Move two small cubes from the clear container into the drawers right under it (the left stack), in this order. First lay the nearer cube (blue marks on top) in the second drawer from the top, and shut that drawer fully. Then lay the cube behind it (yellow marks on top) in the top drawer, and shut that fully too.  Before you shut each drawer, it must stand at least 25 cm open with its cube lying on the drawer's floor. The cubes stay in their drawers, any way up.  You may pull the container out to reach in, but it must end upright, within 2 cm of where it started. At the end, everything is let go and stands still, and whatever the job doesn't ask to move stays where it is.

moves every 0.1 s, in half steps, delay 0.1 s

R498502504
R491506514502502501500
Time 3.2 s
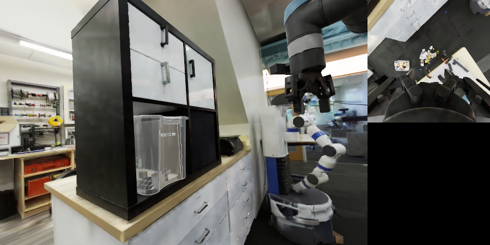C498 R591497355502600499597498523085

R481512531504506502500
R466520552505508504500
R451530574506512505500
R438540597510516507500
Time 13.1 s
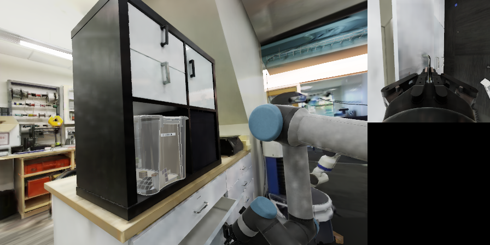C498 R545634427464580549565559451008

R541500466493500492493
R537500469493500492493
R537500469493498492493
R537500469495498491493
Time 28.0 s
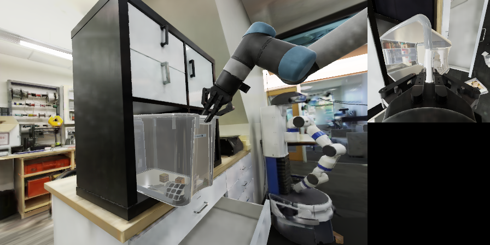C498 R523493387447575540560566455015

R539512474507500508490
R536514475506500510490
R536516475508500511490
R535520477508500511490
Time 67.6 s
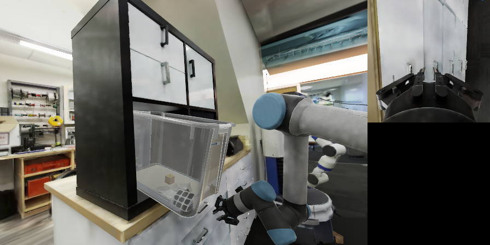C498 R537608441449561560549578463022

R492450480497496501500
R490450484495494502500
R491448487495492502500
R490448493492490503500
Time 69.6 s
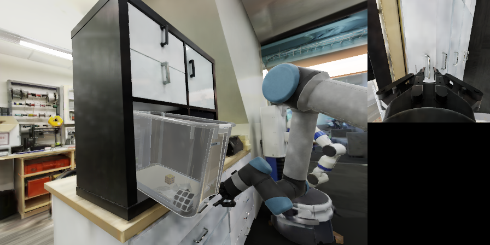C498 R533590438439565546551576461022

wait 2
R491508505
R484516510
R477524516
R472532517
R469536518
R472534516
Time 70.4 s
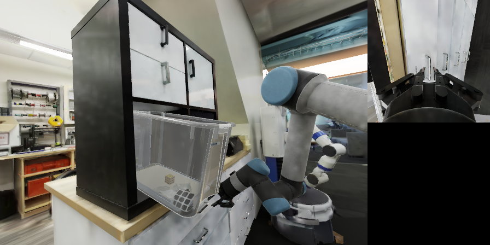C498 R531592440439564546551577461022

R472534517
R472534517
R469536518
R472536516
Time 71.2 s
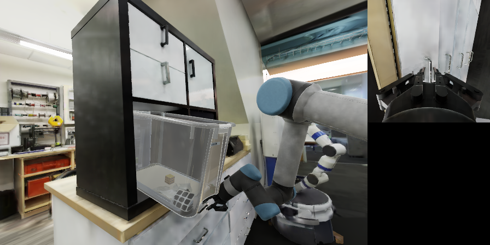C498 R525598445439564546551577461022

R490516502500500500478
R491514500500500500478
R494514499498500499478
R495512497
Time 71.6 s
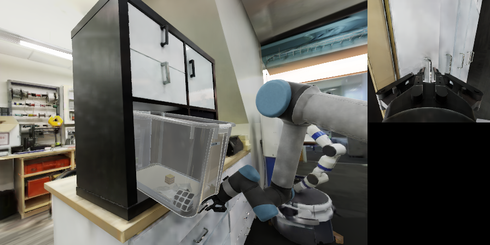C498 R524599446439564547551577462019

R495510497498498499485
R495506497500498500492
R501506494500498500492
R508506488500500500492
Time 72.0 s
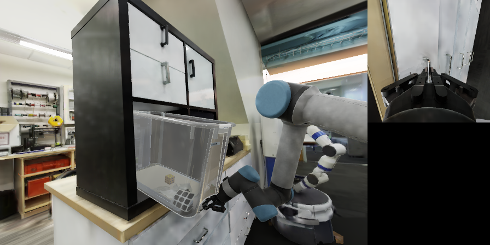C498 R524599446439564546551577462008

R519506480
R528506474496500498493
R534504470
R539506466494500495493
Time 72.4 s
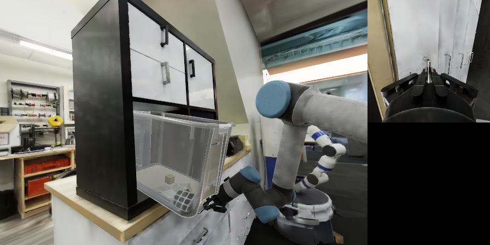C498 R526599445439564547551577462008

R540506464494500495493
R542506465494500495493
R542506463494500495493
R539506466494500495493
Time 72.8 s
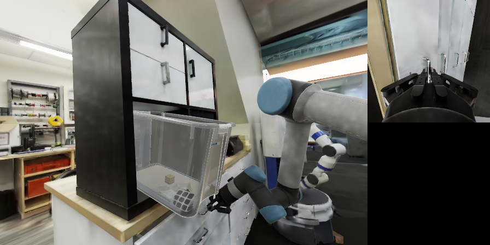C498 R530599441440566546553575461008

R539506466494500495493
R539506466494500495493
R542506465494500495493
R540506464495500496493
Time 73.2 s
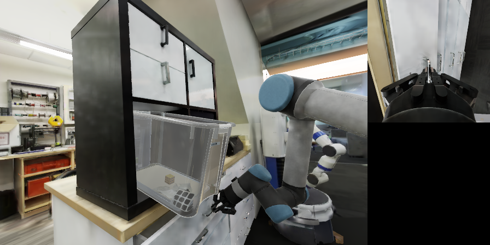C498 R535599438441567545554574460008

R542506465495500496493
R542506465495500496493
R542506463494498495493
R542506463494498495493
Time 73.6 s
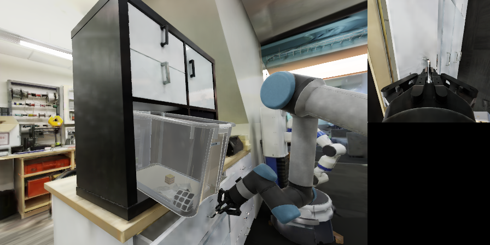C498 R539599435442569544555573459008

R542506463494500495493
R542506463494500495493
R544506464494500495493
R542506465494500495493
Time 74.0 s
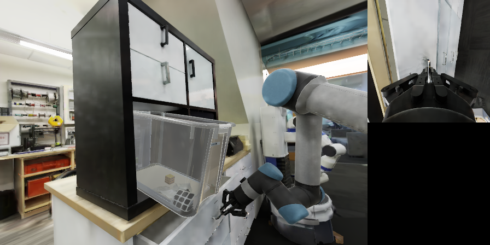C498 R544599431444570543557571458008

R542506465494500495493
R542506465494500495493
R542506465494500495493
R542506463494500495493
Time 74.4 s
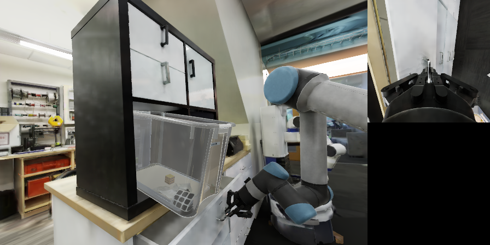C498 R548599428445572542558569457008

R542506463494500495493
R542506465494500495493
R542506465494500495493
R542506465494500495493
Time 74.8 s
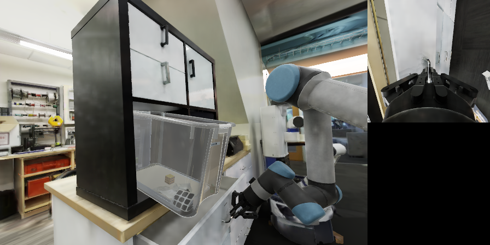C498 R553599424446574541559568456008

R542506463494500495493
R542506463494500495493
R545506462494500495493
R545506462494500495493
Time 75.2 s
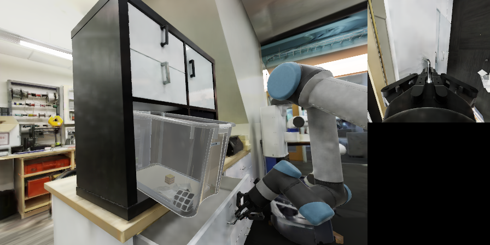C498 R558599421447575540560566455008

R545506462494500495493
R542506465494500495493
R542506465494502495493
R542506465494502495493
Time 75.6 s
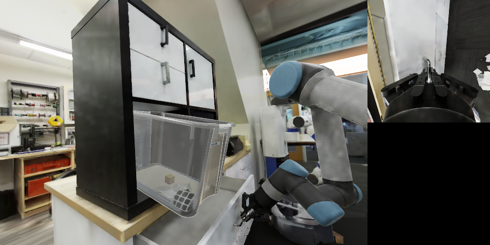C498 R562599417449577539562564455008

R542506465494502495493
R544506464494500495493
R544506464494500495493
R545506462494500495493
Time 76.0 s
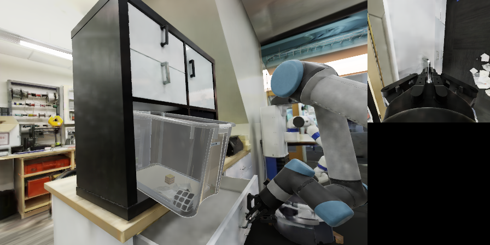C498 R567600414450578538563563454008

R545506462494500495493
R542506465494500495493
R537506469494502495493
R534506472495502496493
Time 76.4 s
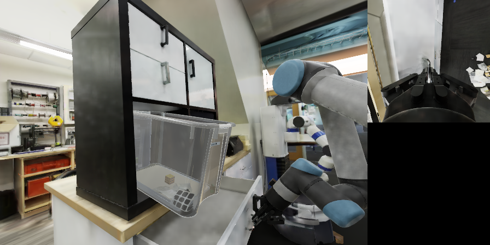C498 R571600410451579537564561453008

R527506477
R520506481
R517506484496500498514
R514506485496500498510
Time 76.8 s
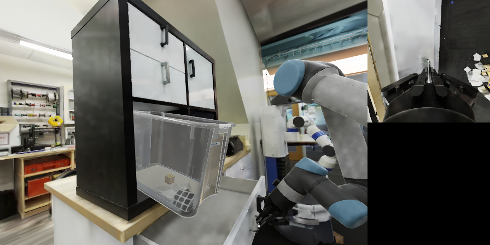C498 R574600408452580536564560452008

R511506487496500498510
R510506489496500498510
R507506490496500498507
R505504494
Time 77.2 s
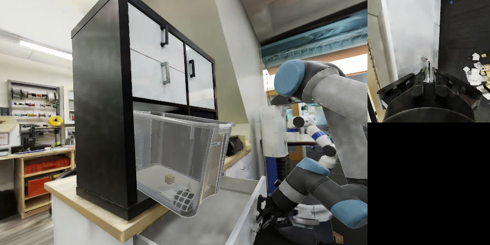C498 R575600407452580536565559452019

R511494492
R514482489
R520472487
R520470487
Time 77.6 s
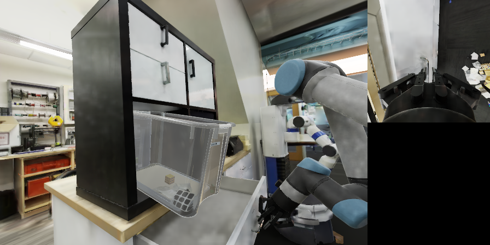C498 R576600406453581535565559451017

R520466487500502500530
R517464488502502501530
R516462490502500501530
R513458491502500501530
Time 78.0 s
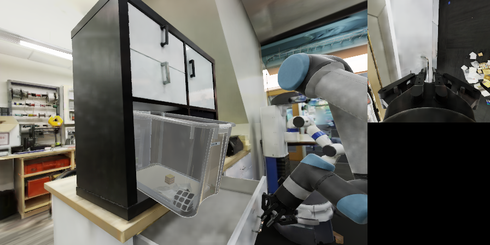C498 R578596404453581535565558451021

R512456493502500501522
R512452493500500500507
R512450493
R514450494
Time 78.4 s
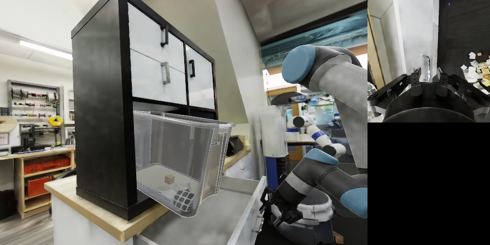C498 R580591403453581535565559451047

R515450492
R515450492
R513450491
R510460494
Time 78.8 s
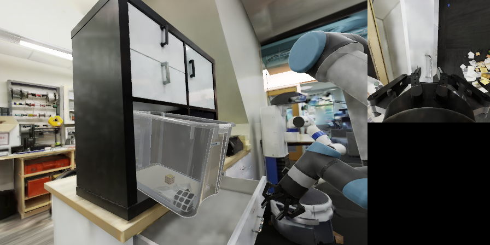C498 R582586402453581534565558451046

R506472496
R503482499
R502490501
R501494503
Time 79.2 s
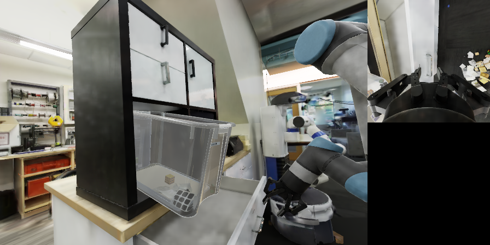C498 R583582401453581534565558451046

R501496503
R501496503
hold
hold
hold
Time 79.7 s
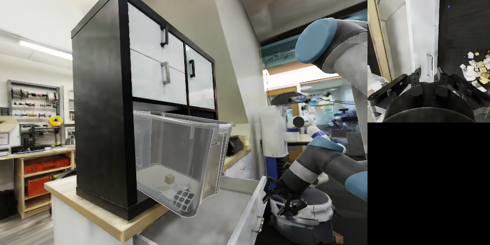C498 R583582401453581535565559451046

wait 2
R496500503
R495494511
R489486523
R479472539
R471456555
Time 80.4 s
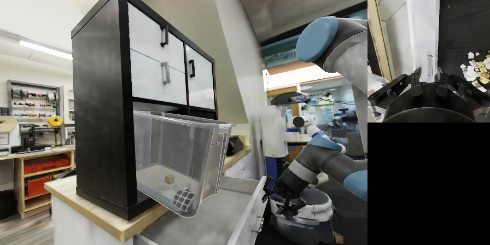C498 R583581403453581535565559451046

R461436568501500498500
R451414578
R443390586502500496500
R436364587
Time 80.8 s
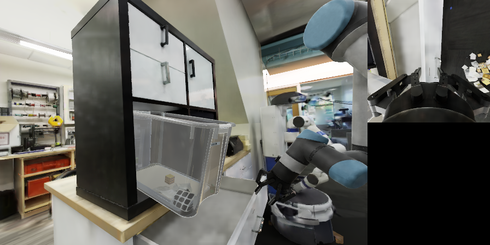C498 R579574410453581535565558451046

R429336581500502496500
R425308573
R423280558
R424258539
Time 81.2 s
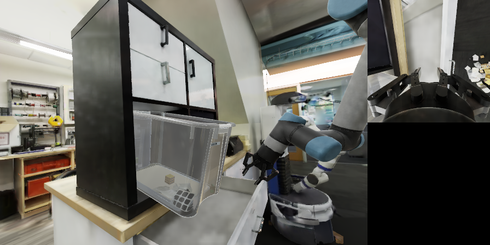C498 R571557420455582535565557451046

R443306521
R445294502
R452282484501500498500
R455260465
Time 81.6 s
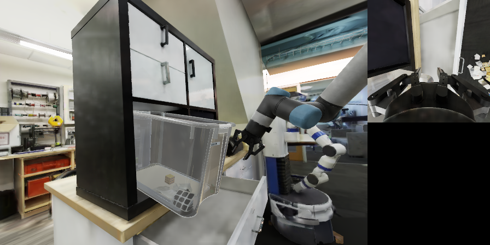C498 R563531424455582535566557450046

R466306466
R471298450501502498500
R478296436
R486288420
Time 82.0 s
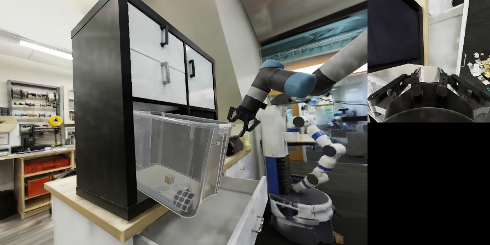C498 R559506420456583535566556450046

R492286407503502499500
R498300403
R503326406
R506360419
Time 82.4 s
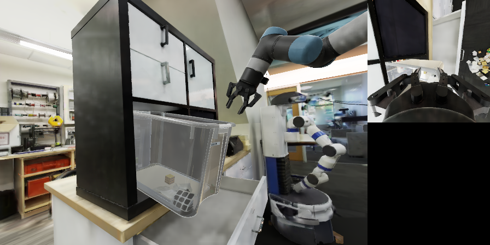C498 R558482410457583536566556450046

R506398436
R505434458
R503460475
R500478487
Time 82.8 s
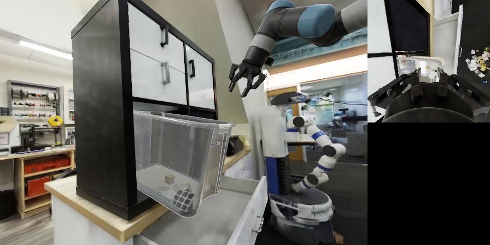C498 R559468402457582537566557450046

R499488493
R497494496
R498496499
hold
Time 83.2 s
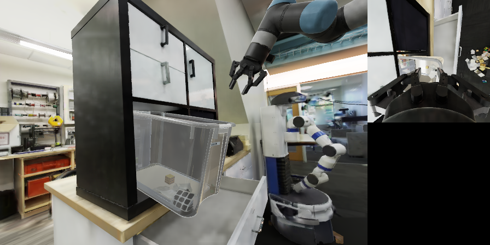C498 R559466401457582537566557450046

hold
R493502505
R476516517496502494500
R450534538494504490500
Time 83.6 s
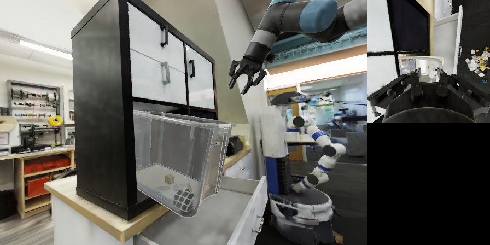C498 R558466401457582537566557450046

R416560559488506483500
R380592578486508478500
R345628587484510472500
R311664588485512466500
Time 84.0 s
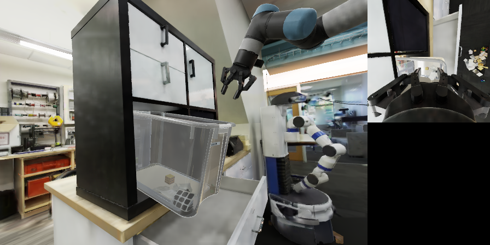C498 R550472407463586535568551447046

R345640567489510472500
R326666556491510469500
R314692541493510468500
R351660528495508473500
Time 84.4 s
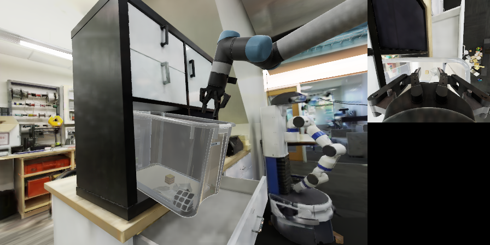C498 R529489416475592531571539441046

R335688516497508470500
R329706500500506469500
R365668495501504476500
R362684482503504475500
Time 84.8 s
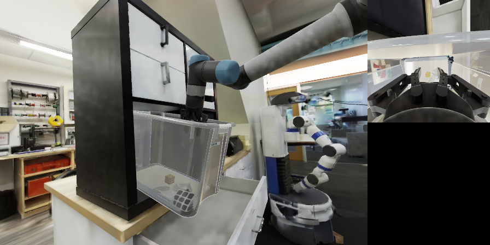C498 R509510419487594531573530439046

R373682474504504478500
R384674468506504478500
R407644471504502482500
R439602479503502488500
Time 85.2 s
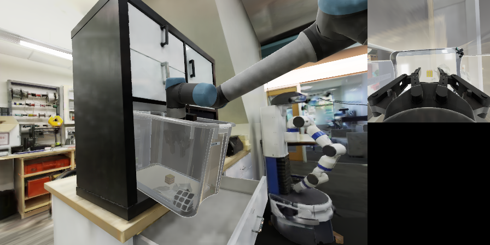C498 R494530416497594533575524438046

R464566487502500492500
R483538494
R493524497
R498516499
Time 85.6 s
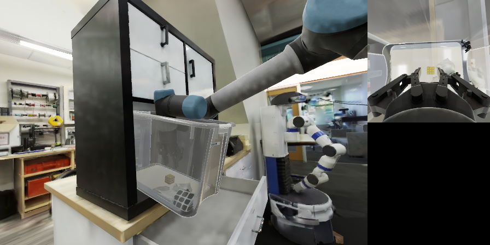C498 R488539414500594534575522438046

R500512500
R500510500
R502506501
hold
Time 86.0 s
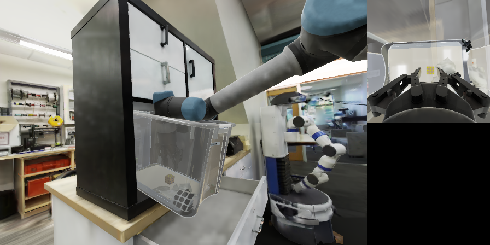C498 R488540414501594534575521438046

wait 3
R499510502
R497522501
R496534503498500499500
R496538503
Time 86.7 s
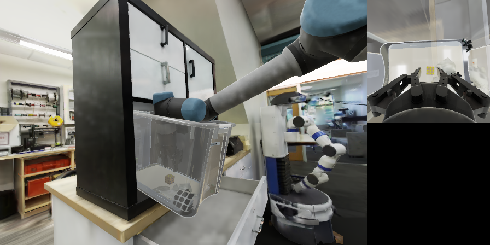C498 R487541414501594534575521438046

R496540503497500496500
R496542505495500496500
R496542505495500493500
R496542505495500493500
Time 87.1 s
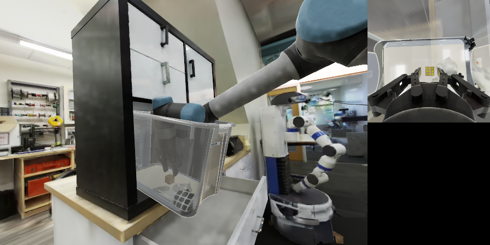C498 R487546415502594533576520438046

R496540505495500493500
R496536505495500493500
R497530505495500496500
R498524504
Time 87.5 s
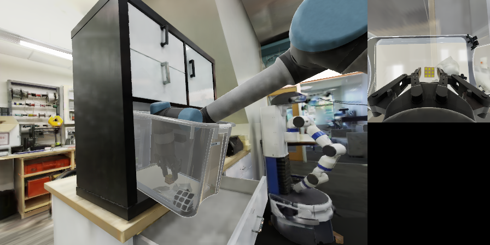C498 R486551415505595531576516437046

R498518504
R498514504
R498508504499500497491
R499502502500500500491
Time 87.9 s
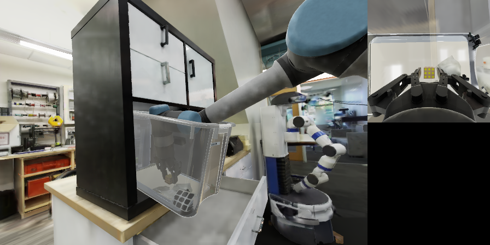C498 R486554415506595530577515437046

R499496502500500500487
R501494503500500500487
R502492501500500500487
R502490501500500500491
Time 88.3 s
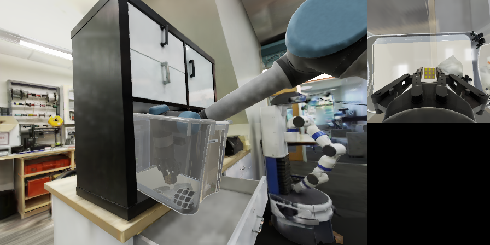C498 R486554415506595530577515437037

R502486501500502500464
R499484502500502500467
R502476501500502500469
R502470501500500500471
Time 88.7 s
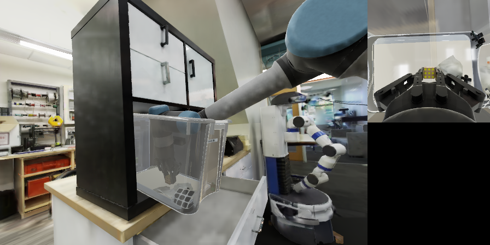C498 R486554415507595529576514437028

R503462499503500504473
R503456499505500507473
R504450500507500508473
R505448498508500511490
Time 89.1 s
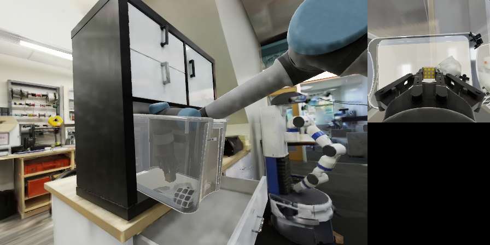C498 R487551415506595530576515437027

R505446498507500508490
R506444496505500507490
R506442496
R506442496
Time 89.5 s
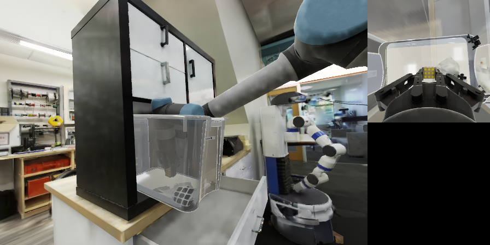C498 R487546415503595532576519438027

R506440496
R507440495
R507440495
R504450497
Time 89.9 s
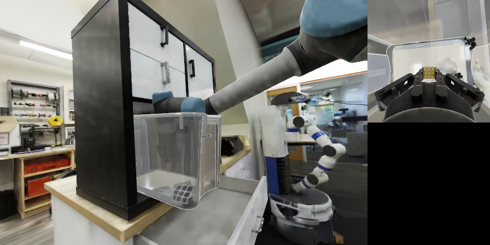C498 R488540414502595533576520438027

R504450497
R504448497
R504446497503500504490
R504448497
